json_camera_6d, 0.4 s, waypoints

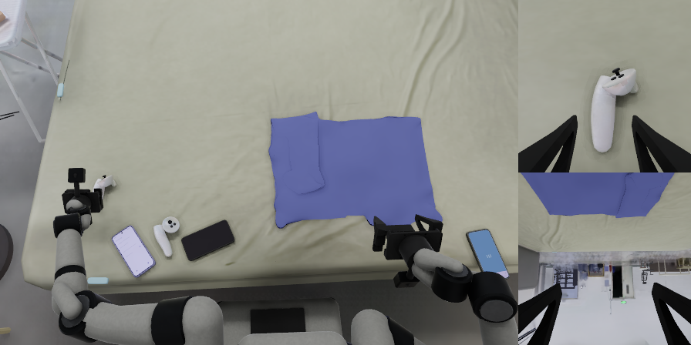R 304 106 809, -2 -46 89, -100 4 0, 89. L -536 63 1172, -10 -31 94, 99 -3 10, 54. Camera 1167, -2 -42 -91
{"right": {"position": [0.304, 0.106, 0.809], "rotation": [0.036, 0.889, 0.456, -0.999, 0.041, -0.003], "gripper": 0.089}, "left": {"position": [-0.536, 0.063, 1.172], "rotation": [0.006, -0.950, -0.314, 0.995, -0.027, 0.099], "gripper": 0.054}}

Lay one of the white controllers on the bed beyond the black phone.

{"right": {"position": [0.304, 0.106, 0.809], "rotation": [0.036, 0.889, 0.456, -0.999, 0.041, -0.003], "gripper": 0.089}, "left": {"position": [-0.544, 0.058, 1.174], "rotation": [0.001, -0.943, -0.333, 0.992, -0.042, 0.120], "gripper": 0.055}}
